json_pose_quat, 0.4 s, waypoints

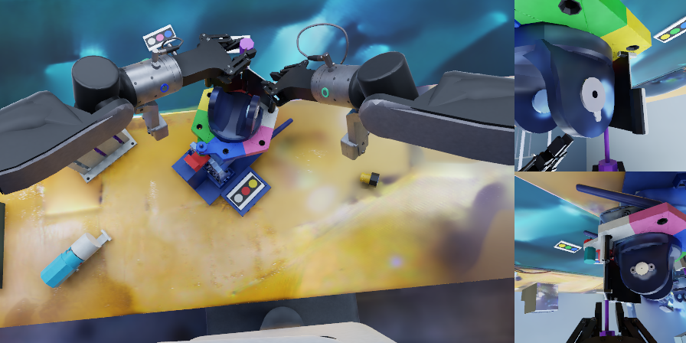R 479 -33 210, 49 55 -68, -65 75 13, 16. L 526 11 245, 46 -78 -43, 86 51 0, 23. Camera 151 -13 854, 25 3 -97, -9 -99 -6
{"right": {"position": [0.479, -0.033, 0.210], "rotation": [0.348, -0.297, 0.868, 0.195], "gripper": 0.016}, "left": {"position": [0.526, 0.011, 0.245], "rotation": [0.465, 0.419, 0.733, -0.266], "gripper": 0.023}}

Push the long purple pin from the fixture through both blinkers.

{"right": {"position": [0.471, -0.044, 0.225], "rotation": [0.350, -0.294, 0.868, 0.194]}, "left": {"position": [0.525, 0.013, 0.225], "rotation": [0.456, 0.422, 0.738, -0.263], "gripper": 0.000}}
